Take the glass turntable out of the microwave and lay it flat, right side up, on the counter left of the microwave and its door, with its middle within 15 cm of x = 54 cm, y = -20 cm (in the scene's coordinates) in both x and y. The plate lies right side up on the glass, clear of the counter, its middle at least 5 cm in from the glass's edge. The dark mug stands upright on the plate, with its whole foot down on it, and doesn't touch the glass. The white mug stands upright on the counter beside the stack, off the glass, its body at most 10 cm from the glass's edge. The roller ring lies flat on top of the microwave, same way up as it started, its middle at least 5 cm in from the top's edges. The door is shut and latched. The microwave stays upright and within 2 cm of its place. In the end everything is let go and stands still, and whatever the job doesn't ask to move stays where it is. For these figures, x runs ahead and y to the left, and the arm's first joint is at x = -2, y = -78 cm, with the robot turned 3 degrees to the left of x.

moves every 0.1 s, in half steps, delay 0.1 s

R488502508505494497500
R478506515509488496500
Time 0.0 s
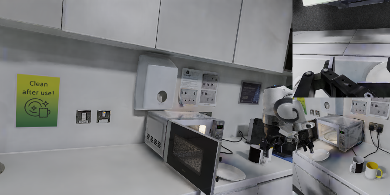C505 R664580464522597509410524465087e710499355

R457512527516478492500
R446516536524470489500
R434520544529462486493
R429522546531460486493
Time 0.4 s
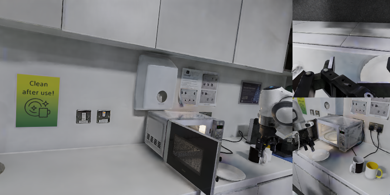C505 R657581468523595519414529458087e709498357

R425524548532458483491
R423524549533458485500
R422524550533458485494
R422524550533460485500
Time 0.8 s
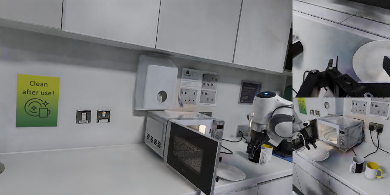C505 R646584475523589540427543446077e706496360

R423522552533460485495
R423522553533460487500
R424522555533460487495
R423524553533460487500
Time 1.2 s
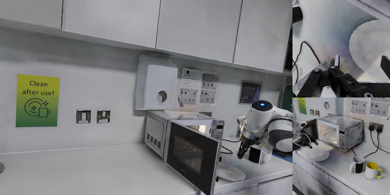C505 R634586482518579559444557440071e699494364

R422524554532460487494
R419524553532460487500
R417520554532460487494
R413518556530460488500
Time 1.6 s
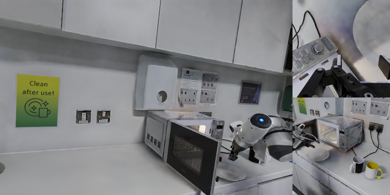C505 R623590489509566575462571441065e688492368

R410516557530460488495e428492578
R405516557529460491500e444488597
R401516557529460491494
R399516558530460493500
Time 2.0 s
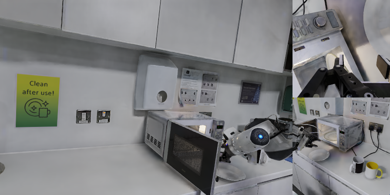C505 R612593496497552585481583448059e678492377

R398516561530460493494
R397516559528460494500
R422514545517472499500
R429514542515474500500
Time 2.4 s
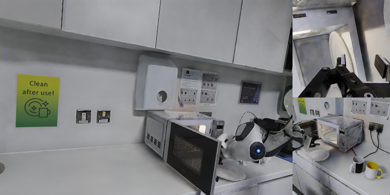C505 R600595502482538590497592460054e676490393

R434512539515476500500
R437508536517476499500
R453508526512484501500
R458506524509486500495
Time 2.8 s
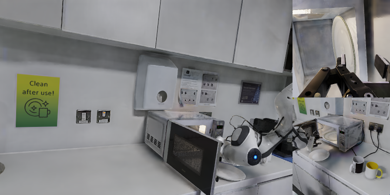C505 R592597507471532590504595468054e679491410

R464502521510486498495
R466498522510486498500
R471498522509488496500
R477500522509490496500
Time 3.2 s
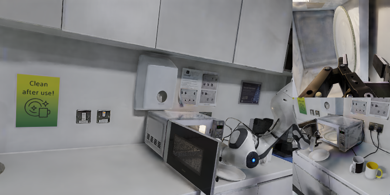C505 R587598509465529589506596472048e681493419

R477500522509492496500
R478500519509492496500
R477500517509492496500
R482498513507494497500
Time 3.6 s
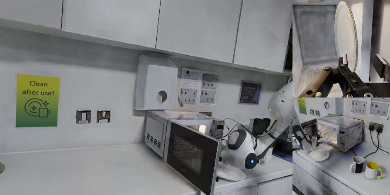C505 R585599511462526589508596475049e682494423

R487496510505496497500
R491494509506498499500
R493492508506498499500
R493492508
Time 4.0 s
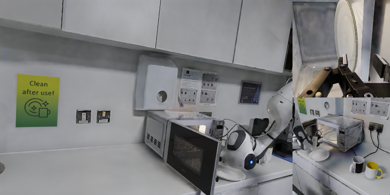C505 R584600511461526588509597476049e682495426

R494494505
R494494505
R495496504
R497498504
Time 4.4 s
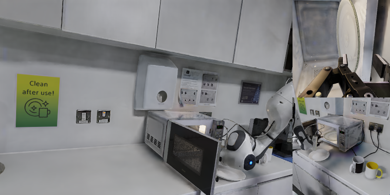C505 R583599512460524589510597478049e682495426

hold
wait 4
R491504513
R481510525
R469516539
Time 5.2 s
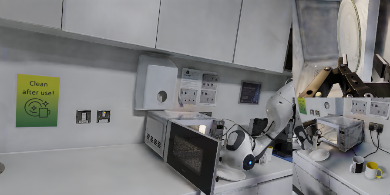C505 R582599513460523589510597479049e682496428

R463522548
R465524547
R468524546
R473518541
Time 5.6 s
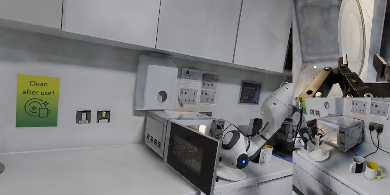C505 R578600519460523589510597479049e682500435

R474512539
R477504535
R478500534
R480494529
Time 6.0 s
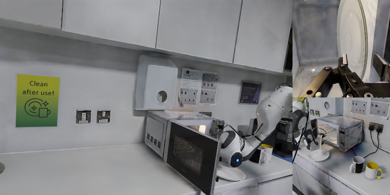C505 R576602525461523589510597479049e682504442

R481488526
R483488525e492504502
R483490525e490504502
R482490528
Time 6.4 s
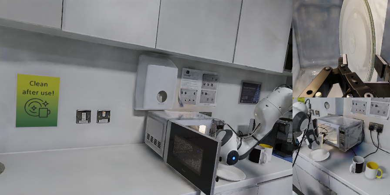C505 R574601529461523589510597479049e681506444

R480488529
R481486531
R480484533
R485486529
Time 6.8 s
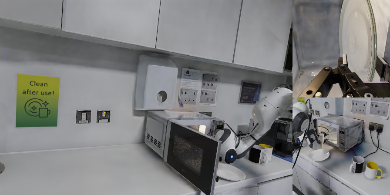C505 R572601530461524589510597479049e680507445

R487486524
R490486516
R490484511
R492482511498498501460
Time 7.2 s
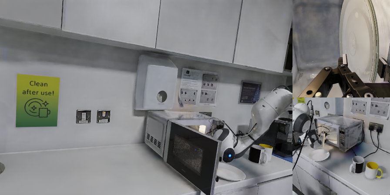C505 R571601533461524589510597478049e680508447

R493482510498498501460
R495484509501498502460
R497488504500500500462
R500494500500500500471
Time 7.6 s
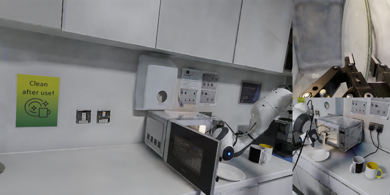C505 R570600534460525588510597478024e680508447

R500494500500500500480
R503492501501500502489
R503492501501500502489
R503492501501500502489
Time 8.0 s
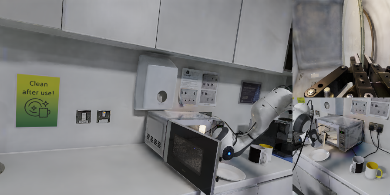C505 R570600534460525588510597477011e680508447

R503492501
R503492501
R503492501
R503494501
R504478498506502504490
R505464496511502506490
R506448493517502508490
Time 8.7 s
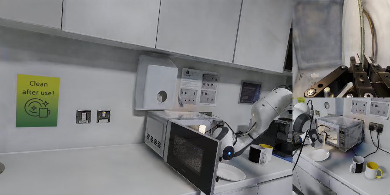C505 R570600534460525588510597477011e680508446

R507434490522502510490
R506442489522500510490
R506458484517500508490e494478468
R507474481511500506490e493482475
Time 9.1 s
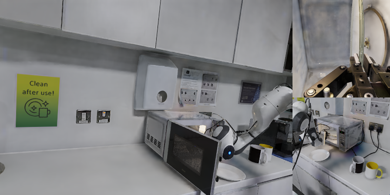C505 R570594535459519589508598483012e680506444

R506482484511502504490
R505484487510502502490
R505484487510502502490
R504484489508500503490
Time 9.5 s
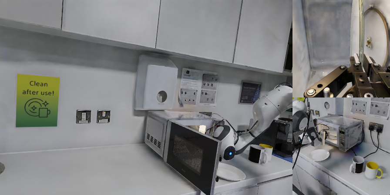C505 R571593534459517590507598484012e680505443

R503488492505500502490
R503490496
R503496501
hold
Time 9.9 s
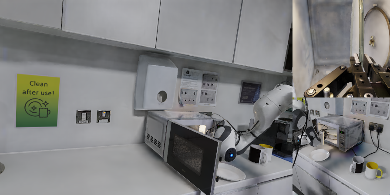C505 R571591532459514590506599487012e679504441

R499504503
R499506503
R498504501
R498504501
R496504502
R496504502
R498504501
R498504501
R501502493
R506498484
R513492467
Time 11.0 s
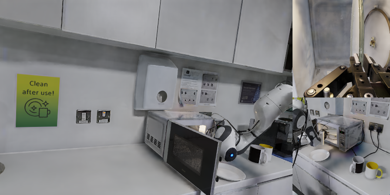C505 R571591533459514590506599487012e679503440

R520484453501500502490
R529474440
R538466434
R541462428
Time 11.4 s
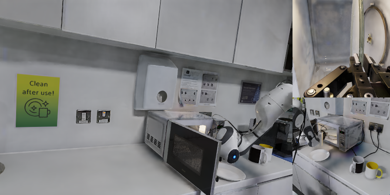C505 R572592529458514590505599487012e679502439

R541458423504502500490
R543458422
R543460422
R544460424
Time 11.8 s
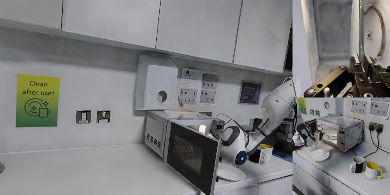C505 R576588519458513590504599488012e679496427

R542462425504502498490
R543462427
R543460427
R541460428
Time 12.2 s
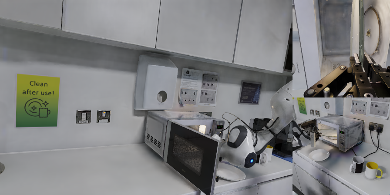C505 R581585509458512590505599488012e678491412

R542458430504504500490
R544456429507506501490e502498343
R548454427507508501490e510506341
R557452423505510502490
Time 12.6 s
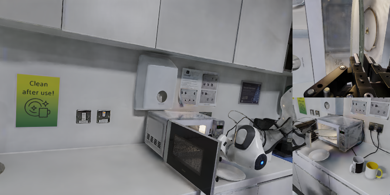C505 R585582500458512590505599489012e678490394

R565450421505512502490
R569446421505514502490
R573442420507516501490
R575442419507516501490
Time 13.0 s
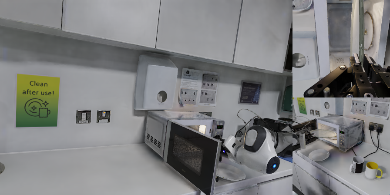C505 R591579489462512592504599488012e681492375

R575442419507516501490
R575422414508516498490
R574402413510518498490
R557370429510516498490
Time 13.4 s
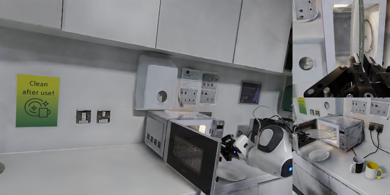C505 R600573477469512594502599488012e690499355

R539346446510512498490
R516332464510510498490
R499334474507508497490
R466354470504504494490
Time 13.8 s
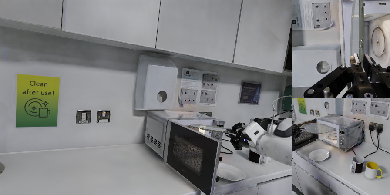C505 R606553470476508597499600492012e704509340

R433370461503500492490
R411406455502496490490
R400438456500494491490
R395466459499494489490
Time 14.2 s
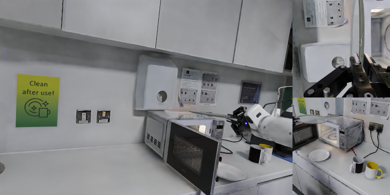C505 R600536463476505597497600494012e710511339

R391486460498494490490
R387494462498494490490
R388494464498494490490
R387494466496494491490
